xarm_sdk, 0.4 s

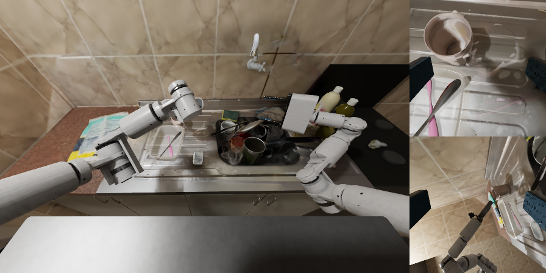R 586 -281 216, 51 84 -16, -31 0 -95, 94. L 612 101 147, 57 7 -82, 11 -99 -1, 94. Base. Head 0 49. Camera 61 1 614, 66 0 -75, 0 -100 0
right.set_servo_cartesian([586.3, -281.4, 215.8, -99.6, 15.1, -33.6])
right.set_gripper_position(850)
left.set_servo_cartesian([611.9, 101.3, 147.0, -179.5, -34.8, 5.9])
left.set_gripper_position(850)
base.move(0.0, 0.0, 0.0)
head.move(0.0, 48.6)

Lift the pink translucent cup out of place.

right.set_servo_cartesian([586.2, -281.4, 215.8, -99.5, 15.2, -33.6])
left.set_servo_cartesian([624.7, 128.3, 148.8, -180.4, -35.5, 9.0])
left.set_gripper_position(846)
